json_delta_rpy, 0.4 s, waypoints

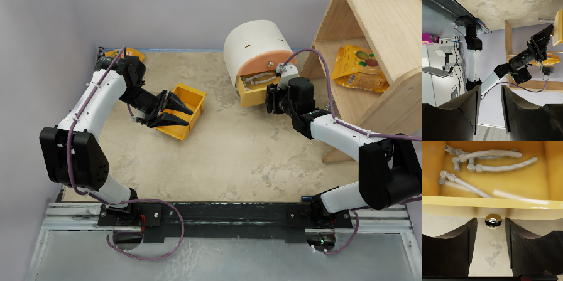R 385 -176 129, 84 24 -48, 28 -96 0, 43. L 225 116 254, -16 -76 -63, 97 -25 5, 34. Camera -168 31 879, 46 1 -89, 1 -100 -1

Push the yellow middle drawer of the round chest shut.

{"right": {"position": {"x": 69.2, "y": 16.2, "z": 11.9}, "rotation": {"roll": 1.1, "pitch": -2.5, "yaw": -0.1}}, "left": {"position": {"x": -0.1, "y": 0.1, "z": -0.1}, "rotation": {"roll": 0.1, "pitch": 0.0, "yaw": 0.0}}}
